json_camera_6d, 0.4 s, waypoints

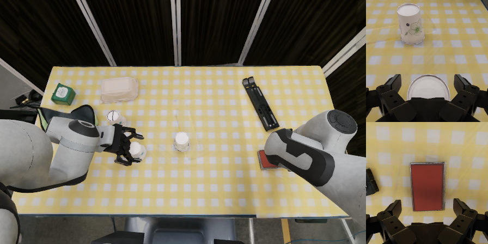R 379 122 787, 1 38 93, 7 92 -38, 85. L -171 109 824, 72 28 64, -2 93 -38, 85. Camera 867, -1 -37 -93
{"right": {"position": [0.379, 0.122, 0.787], "rotation": [0.998, -0.063, 0.019, 0.066, 0.923, -0.379], "gripper": 0.085}, "left": {"position": [-0.171, 0.109, 0.824], "rotation": [0.698, -0.255, -0.669, -0.025, 0.925, -0.378], "gripper": 0.085}}

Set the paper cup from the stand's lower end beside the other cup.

{"right": {"position": [0.379, 0.122, 0.787], "rotation": [0.998, -0.063, 0.019, 0.065, 0.924, -0.378], "gripper": 0.085}, "left": {"position": [-0.171, 0.110, 0.821], "rotation": [0.697, -0.255, -0.670, -0.025, 0.925, -0.378], "gripper": 0.081}}
